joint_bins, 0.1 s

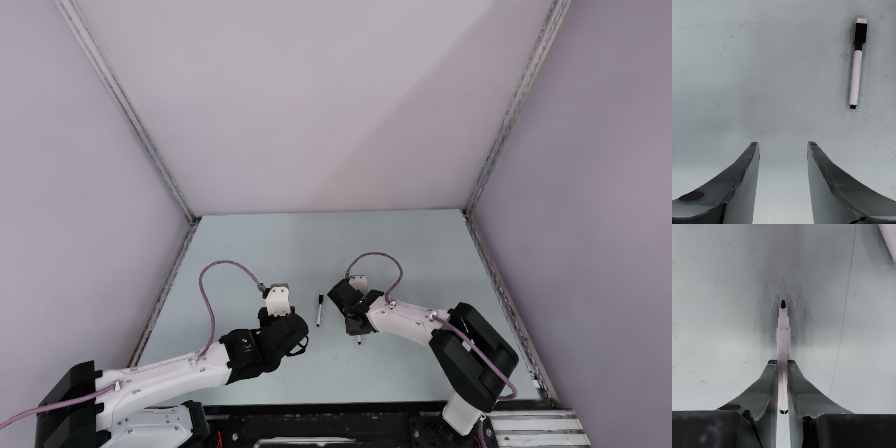R joints 44 98 57 -30 16 36, 256 -94 33, 42 2 -91, 8 -100 2, 8. L joints -59 74 43 -25 -45 -44, 234 110 118, 81 2 -59, 1 -100 -2, 34. Camera -86 -54 864, 68 2 -74, -1 -100 -3

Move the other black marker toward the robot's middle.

128 130 127 131 128 128 0 128 128 128 128 128 128 96
